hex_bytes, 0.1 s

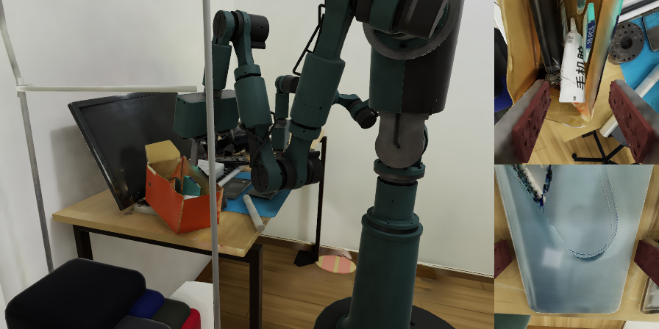R 119 371 1202, 0 100 0, 24 0 97, 85. L -99 217 743, -20 96 18, 66 0 75, 38. Camera 381, 0 30 95, 100 0 0

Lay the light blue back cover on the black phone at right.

8008008008008008000858008008008008008008FC
